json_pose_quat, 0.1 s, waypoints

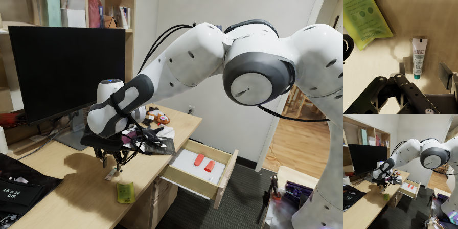R 684 138 41, 0 0 -100, 93 36 0, 52. Camera 183 597 597, 45 -79 -42, -83 -54 12
{"arm": {"position": [0.684, 0.138, 0.041], "rotation": [0.001, -0.566, -0.824, 0.001], "gripper": 0.052}}

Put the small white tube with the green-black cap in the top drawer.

{"arm": {"position": [0.687, 0.137, 0.028], "rotation": [0.000, -0.569, -0.822, 0.001]}}
